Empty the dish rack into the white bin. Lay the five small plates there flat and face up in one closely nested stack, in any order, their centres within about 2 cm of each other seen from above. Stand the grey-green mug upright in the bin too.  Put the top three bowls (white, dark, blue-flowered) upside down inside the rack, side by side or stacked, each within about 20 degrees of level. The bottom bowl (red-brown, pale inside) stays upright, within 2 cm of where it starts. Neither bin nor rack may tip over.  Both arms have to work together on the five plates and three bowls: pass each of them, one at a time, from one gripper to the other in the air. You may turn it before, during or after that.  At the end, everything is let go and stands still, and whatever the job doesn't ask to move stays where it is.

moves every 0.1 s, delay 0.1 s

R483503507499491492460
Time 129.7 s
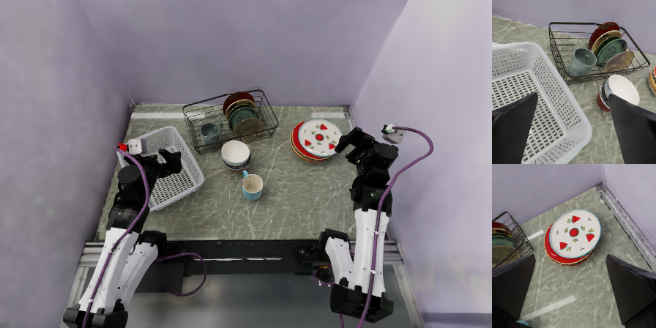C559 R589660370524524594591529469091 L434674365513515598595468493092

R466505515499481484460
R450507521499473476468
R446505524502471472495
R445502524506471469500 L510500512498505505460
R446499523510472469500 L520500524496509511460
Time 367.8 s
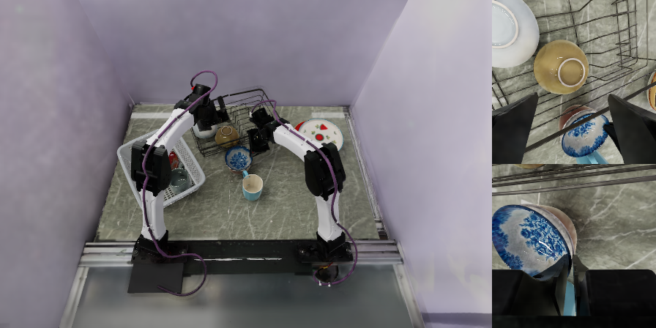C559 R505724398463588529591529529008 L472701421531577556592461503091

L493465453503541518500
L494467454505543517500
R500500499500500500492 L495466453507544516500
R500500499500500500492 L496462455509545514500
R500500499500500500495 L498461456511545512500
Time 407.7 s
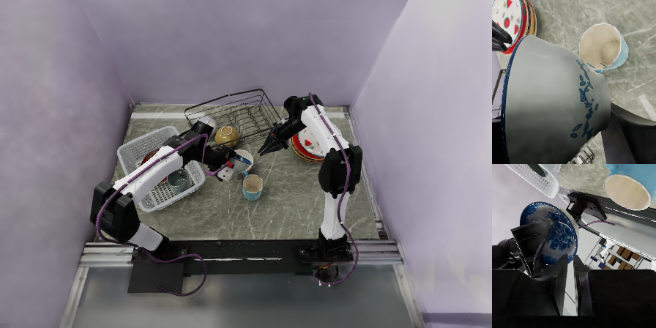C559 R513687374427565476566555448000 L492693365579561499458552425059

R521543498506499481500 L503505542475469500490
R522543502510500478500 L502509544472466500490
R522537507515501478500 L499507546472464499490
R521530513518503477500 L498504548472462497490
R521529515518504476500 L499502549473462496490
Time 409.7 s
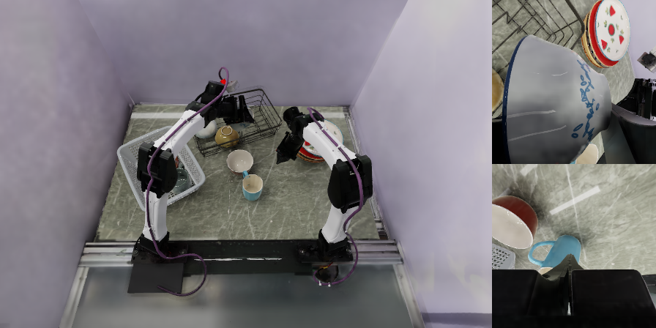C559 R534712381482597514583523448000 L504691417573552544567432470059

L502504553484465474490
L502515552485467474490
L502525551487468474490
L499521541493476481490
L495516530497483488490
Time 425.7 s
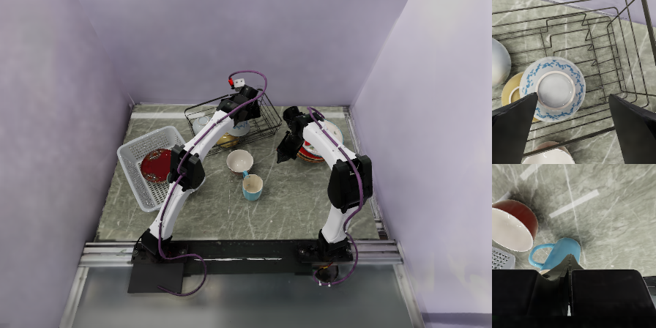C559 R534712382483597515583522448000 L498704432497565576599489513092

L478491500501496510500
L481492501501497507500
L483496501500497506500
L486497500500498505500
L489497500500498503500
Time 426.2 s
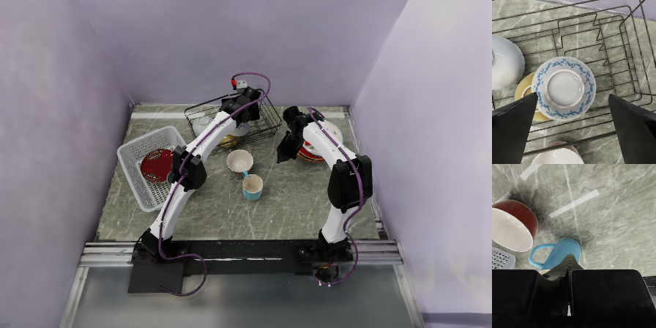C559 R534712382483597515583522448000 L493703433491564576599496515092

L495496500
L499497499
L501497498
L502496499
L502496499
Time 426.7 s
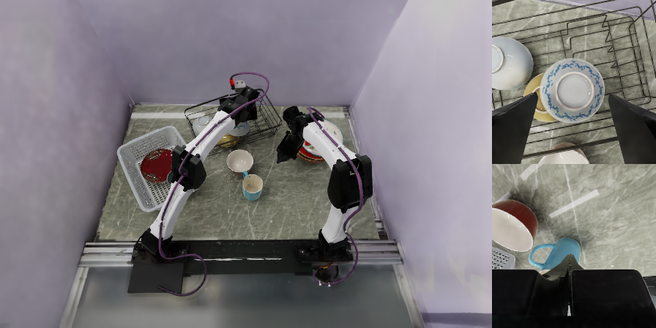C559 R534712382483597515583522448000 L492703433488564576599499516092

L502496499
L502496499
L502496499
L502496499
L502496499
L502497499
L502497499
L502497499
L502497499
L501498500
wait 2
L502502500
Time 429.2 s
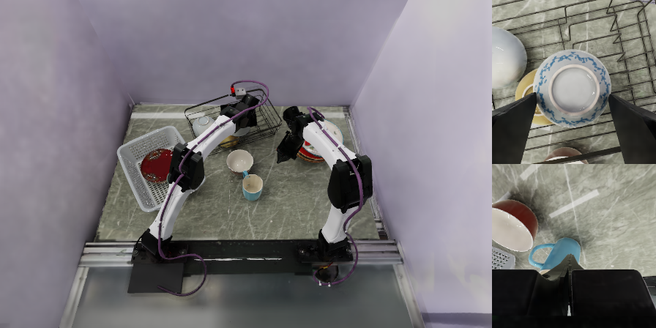C559 R534712382483597515583522448000 L492712432489566575599499515092

L479492499503500499500
L476494499
L476496499
L476497500
L477498500
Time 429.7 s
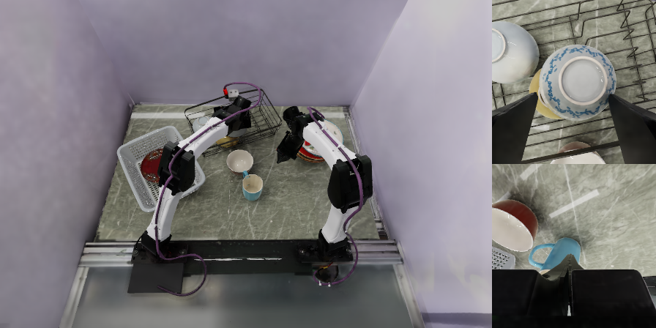C559 R534712382483597515583522448000 L485710428490565575599497515092

L476499499
L475500498
L476500498
L479499500
L486498502
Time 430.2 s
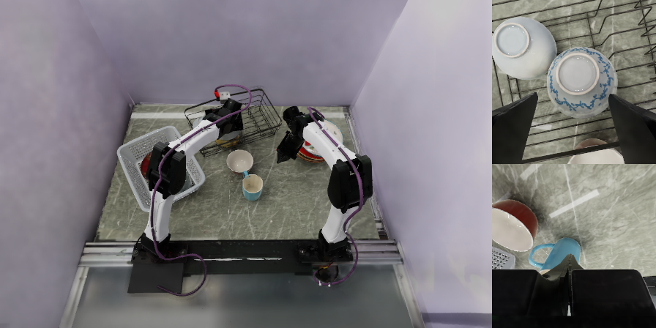C559 R534712382483597515583522448000 L476711425489565575599498516092

L491498503
L493498504
L495500504
L495500505
L496492506
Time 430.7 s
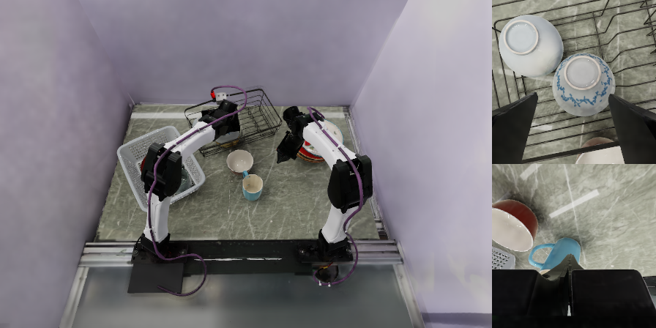C559 R534712382483597515583522448000 L474710424490565576599497516092

L496484505
L496484505
L496485505
L497487506
L497490506
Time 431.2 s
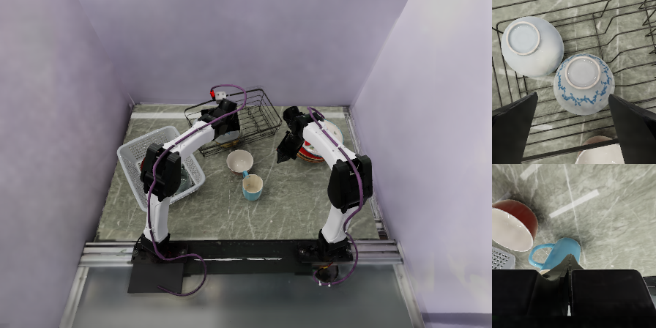C559 R534712382483597515583522448000 L474709424490565576599497515092

L497492506
L497492507
L497493506
L498497504
L499502501
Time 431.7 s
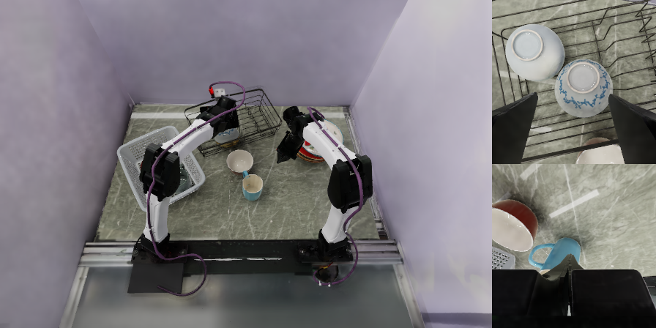C559 R534712382483597515583522448000 L473706425490563577599497516092

L501504500
L501504500
L501504500
L501504500
L501504500
L501503500
L501503500
L501503500
L501503500
L501503500
L501503500
L501503500
L501503500
L501503500
L501503500
L501503500
L503507507494504498492
L505510514488508495492
L506516519484512493488
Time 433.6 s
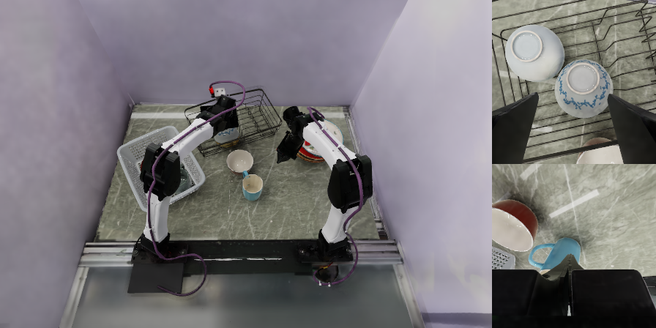C559 R534712382483597515583522448000 L475706428493565575599495513085

L501522515482513493493
L498522504484510496495
L501521498485510497500
L504516496487510497500
L504513499489509497500
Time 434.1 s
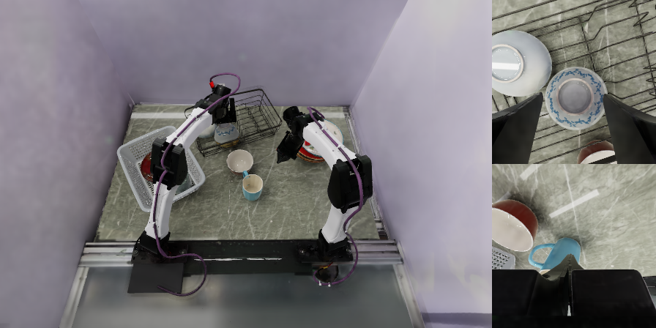C559 R534712382483597515583522448000 L477712434506576565599489503079

L499510499492506498500
L496511496493504499500
L496511493495502500500
L497508494497502500500
L498510495
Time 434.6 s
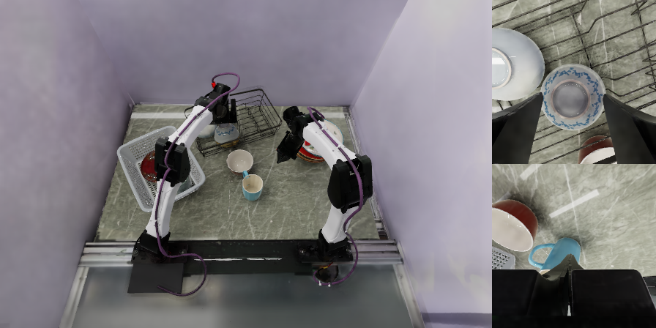C559 R534712382483597515583522448000 L477715434510580560599488500079

L498512494
L498508496
L499503498
L499497500
L499495500
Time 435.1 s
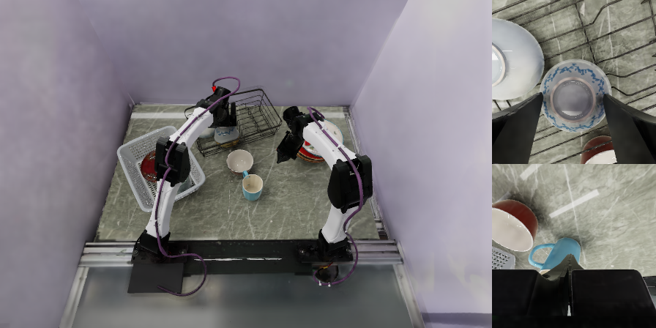C559 R534712382483597515583522448000 L477719433509581557599489500079

L499495499501501499462
L499496498501501500462
L498496498501500500470
L497496497500500500471
L497497497500500500471
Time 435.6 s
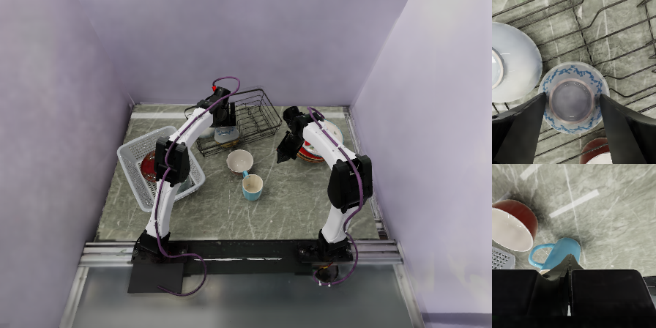C559 R534712382483597515583522448000 L477719433511580559599487499070

L498497497499500501471
L497497497
L497497498
L498497498
L498497498
L498497498
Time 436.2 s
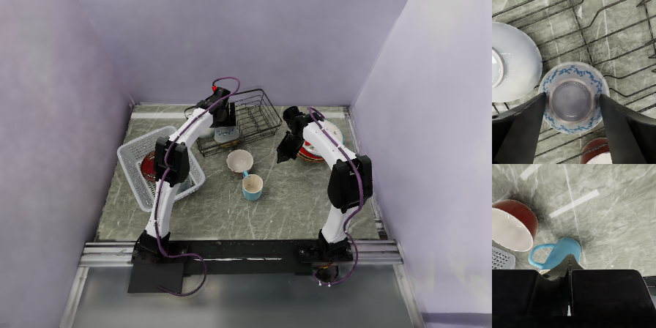C559 R534712382483597515583522448000 L477719433511581558599488499070

L499497499
L500497501
L500497502
L501497503
L501497504
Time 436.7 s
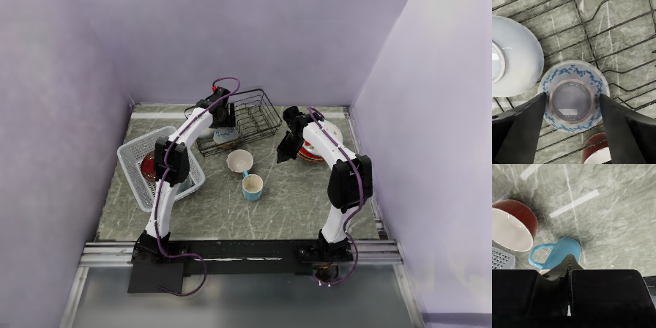C559 R534712382483597515583522448000 L476719432510582556599489499069

L501498504
L501497504
L501498504
L501498504
L501498504
L501498504
L501498504
L501498504
L501498504
L501498504
L501499503
L501499503
L501500502
L501500502
hold
L502500500505500501490
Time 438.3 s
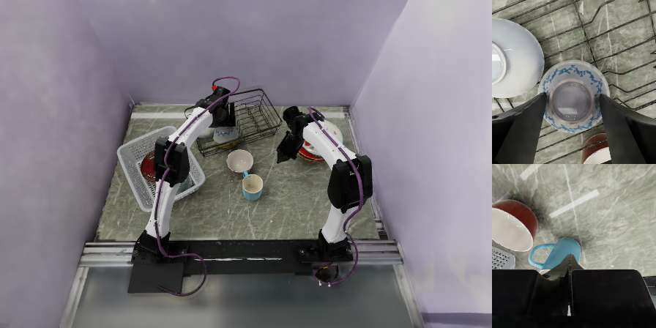C559 R534712382483597515583522448000 L476718432510581557599488499069

L503499498508500502490
L504500493511500504478
L504500489513500506478
L504500488514500508478
L505501487513501509490
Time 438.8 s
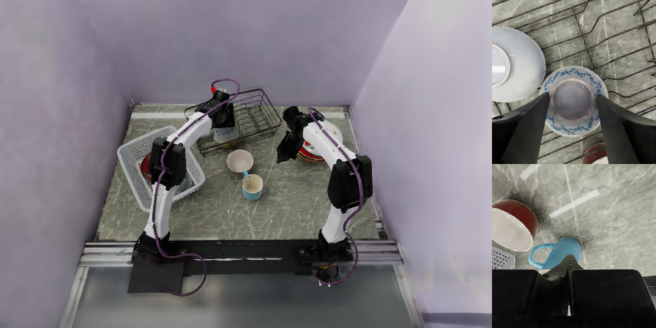C559 R534712382483597515583522448000 L476717433508572569599490500062

L506502488511501509490
L505503489510502508490
L504503490506502506490
L503504490503502505490
L502504491500502504521
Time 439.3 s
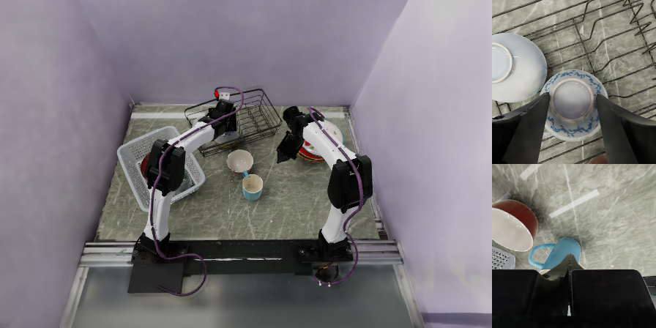C559 R534712382483597515583522448000 L477717432504563577600495499061

L502505490499502503521
L502505490499502503520
L502507488497502504500
L502507488497502503500
L502505490497502502500
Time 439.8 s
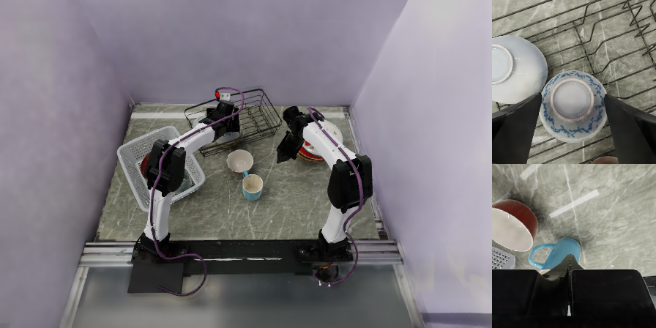C559 R534712382483597515583522448000 L478717431503562579600497499081

L499505492497501502500
L498498496
L498493497
L498477498
L500459500
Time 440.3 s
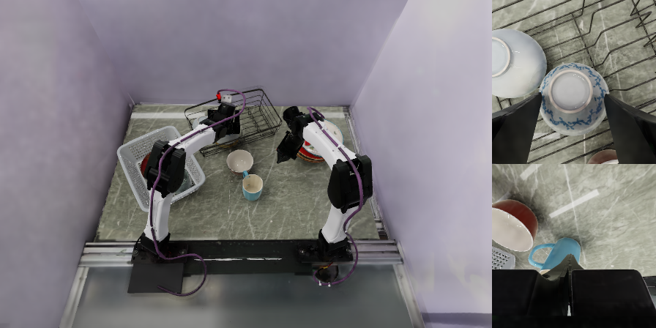C559 R534712382483597515583522448000 L478718428502565576600499498081

L501459503
L501468503
L499486500
hold
hold
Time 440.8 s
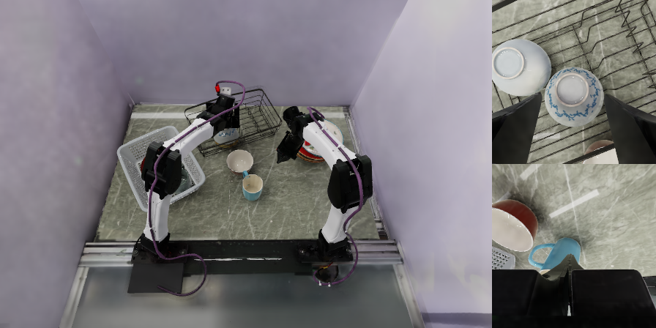C559 R534712382483597515583522448000 L478707428503564577600499498081

L501499503
L502500503
L501503503
L501505502
L501505502
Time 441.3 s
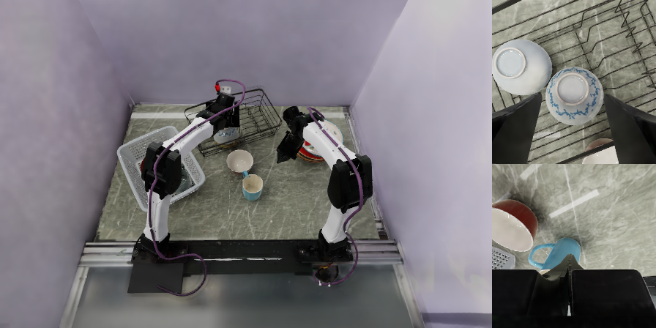C559 R534712382483597515583522448000 L478706429503564577600499498081

L501505502
L501505501
L500505501
L500505501
L500504501
L500503501
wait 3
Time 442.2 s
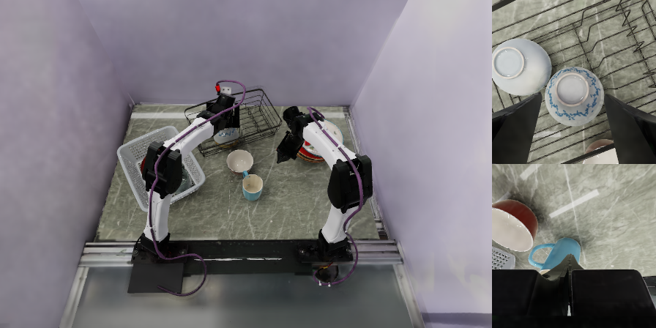C559 R534712382483597515583522448000 L478707429503564577600499498081

hold
hold
hold
L500486499500500500488
L500471498500500500488
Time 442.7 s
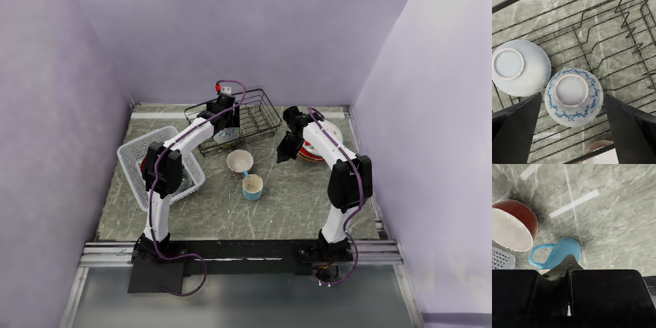C559 R534712382483597515583522448000 L478707429503563577600498498079

L500470498500500500491
L494463494500500500479
L488465486498500501480
L484461481497500501486
L479451476
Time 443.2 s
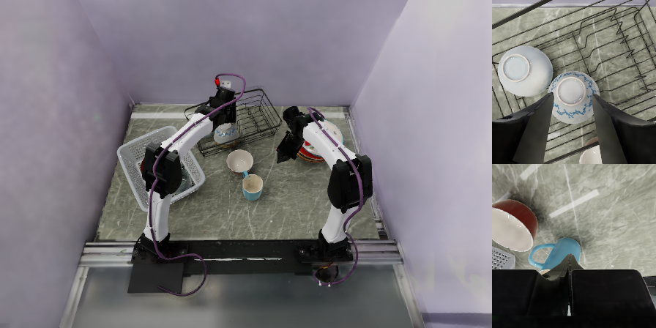C559 R534712382483597515583522448000 L478700429502564576600499498051

L474443472503500499500
L469441469504500498500
R493502500 L465449465504500499500
R487505500 L464462463
R482506500 L466475463
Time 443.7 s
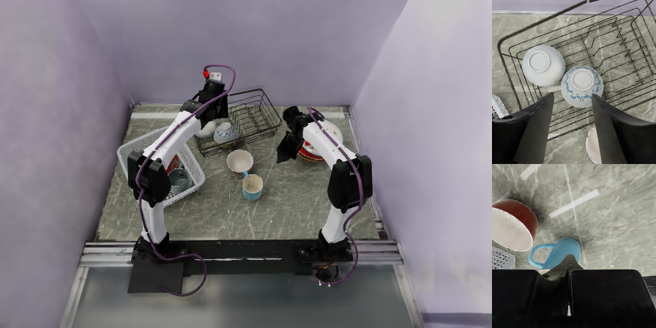C559 R533712381483597515583522449000 L469682420503560580600496499051

R475510501 L467480462499501501500
R472512504 L467481461
R470512507 L467481460500502501500
R469510509503502501500 L467478459502502501500
R469507511504503501500 L467480458
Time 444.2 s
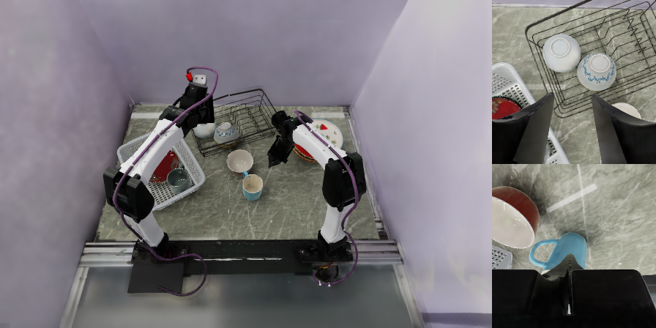C559 R523717378483598510584520450000 L458675408502559581600497500051

R469506513505503501500 L468484459502502501500
R473505513505503501500 L469486459
R478504513504504500500 L469490458501502501500
R482503512504504500500 L471492458
R486501513504504500500 L472494457500502502500
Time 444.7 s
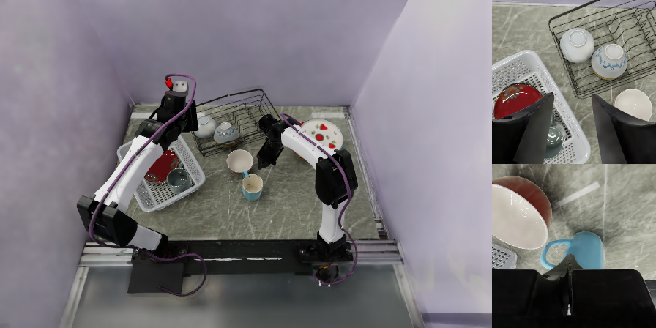C559 R514719379482598510584521450000 L446669395501555583600497501051

R489501512504503500500 L473495457500502502500
R491500511504503500500 L475498458
R493500511504502500500 L481501467499502502500
R494499510504502500500 L484502472499502502500
R495499510504502500500 L488506475498502502500
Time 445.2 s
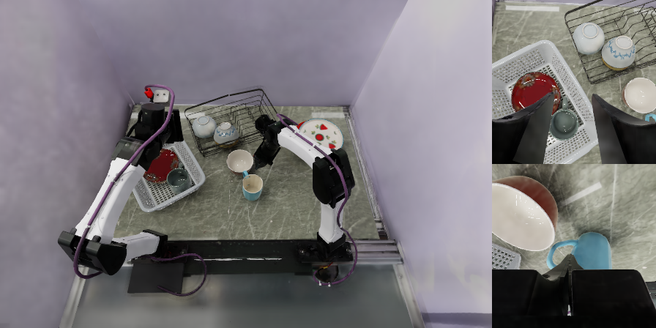C559 R512720379482598511583521449000 L437665382501551586600497501051

R496499511504502500500 L488506476497502502500
R496499510504502500500 L489504478497502502500
R496499510504502500500 L490504480498502502500
R497499509503501500500 L491506483497502501500
R497499506 L493507483497502501500
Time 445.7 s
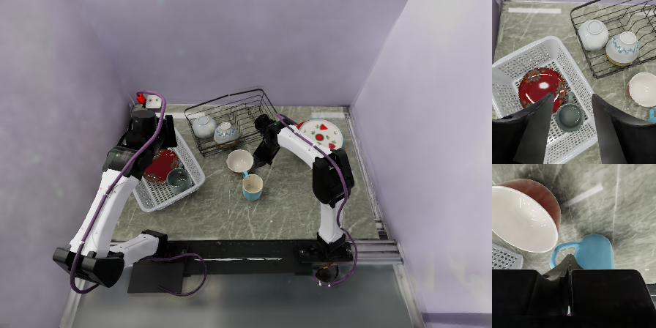C559 R512720381482597513583522449000 L434664377500551586600498501051

R499500504 L493506485497502501500
L494506484497502501500
L494506485497502501500
L496507488497502501500
L498507490497502502500
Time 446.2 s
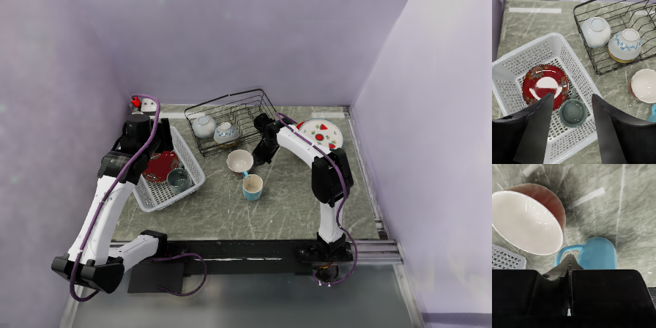C559 R511720382482597515583523449000 L431663374500550586600497501051

L499508492497502502500
L499508493497502501500
L499508493497502501500
L499507493497502501500
L499505494
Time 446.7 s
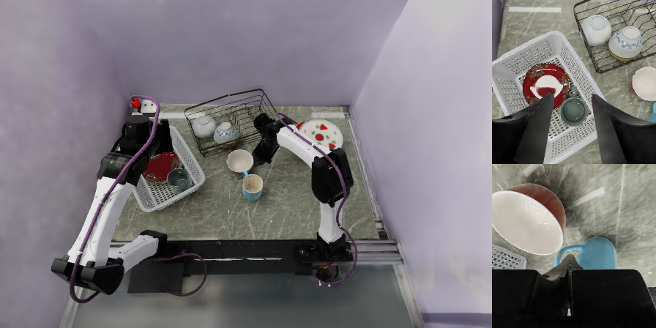C559 R511720382482597515583523449000 L431665373501552586600498500051

L499503496
L499502498
L499502499
hold
hold
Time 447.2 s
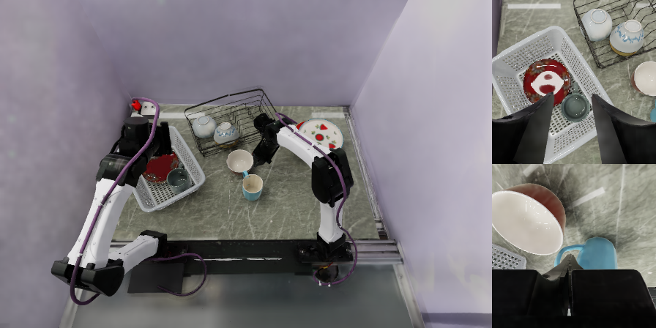C559 R511720382482597515583523449000 L431666372501553585600499499051

hold
hold
R495504501500500500522
R489509504500500500522
R486513506500500500523
R485514508501500500506
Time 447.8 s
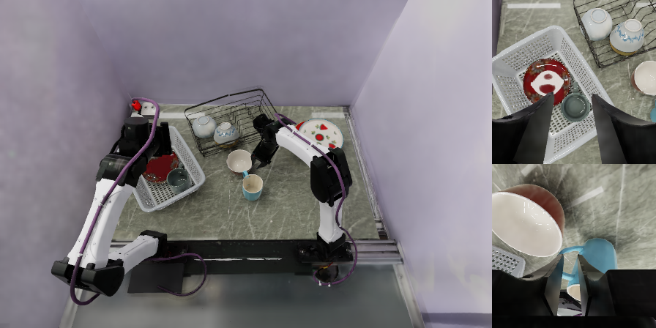C559 R510722382483598513583521449022 L431666372501553585600499499051

R487514508
R490514508503501501500
R492513508503502501500
R494514507503502501500
R496513504
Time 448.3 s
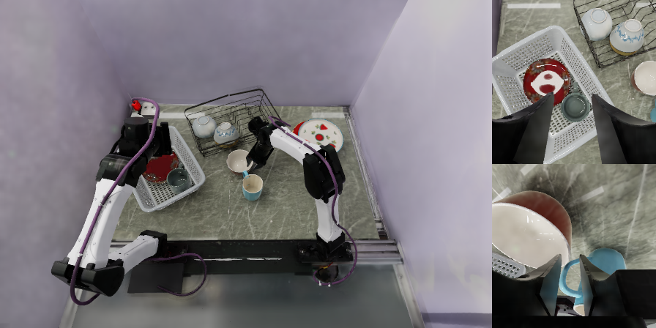C559 R506727385482597514583523449026 L431666372501553585600499499051

R498513501
R500510499500501499474
R500508498500501499475
R501507497499501499484
R501506497
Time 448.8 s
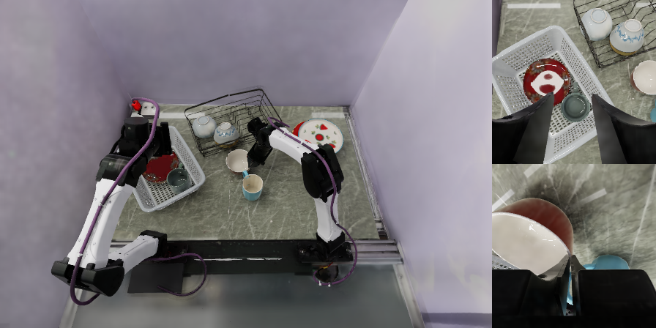C559 R506729386481597515583524449004 L431666372501553585600499499051

R500506497
R500506497
R498505498
R496504500
R493504502
R490503505
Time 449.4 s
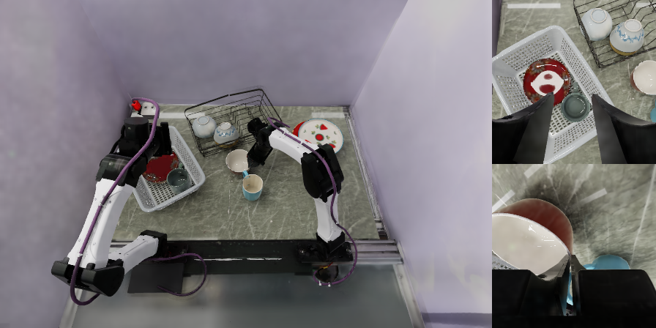C559 R506729386482597515582524448004 L431666372501553585600499499051

R488504506
R488504506
R493503503
R496503501
R499503500499500498521
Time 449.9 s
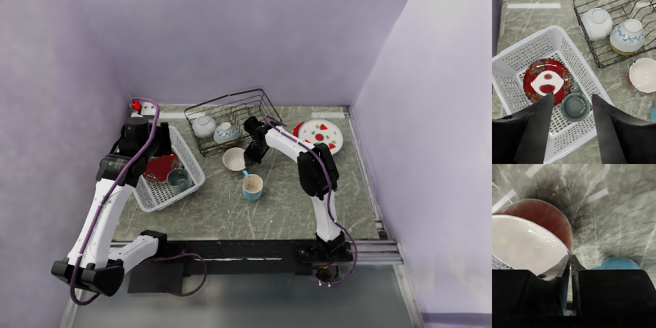C559 R502730388481597515582524449004 L431666372501553585600499499051

R499503500499500498521
R499503500499500498518
R499497501
R500490503
R500490503
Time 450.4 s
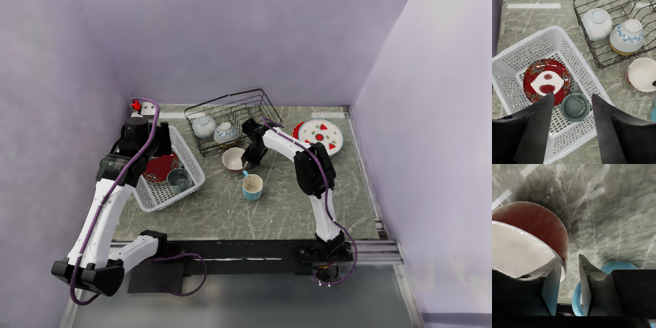C559 R502732388483598514583522448024 L431666372501553585600499499051

R501493501
R502487499
R503481499
R505467497
R507456496
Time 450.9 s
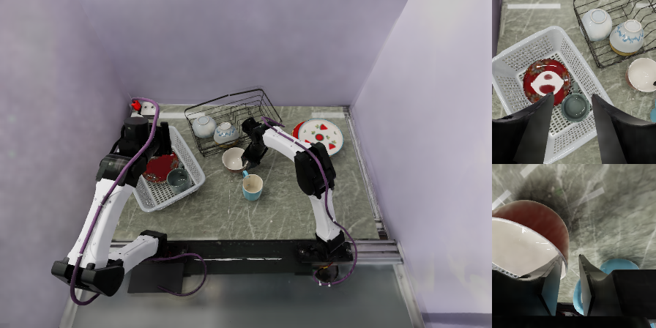C559 R502731387484598513583520448024 L431666372501553585600499499051

R506459496503500502500
R505469498503500502500
R505483498
R504493499
R503495500
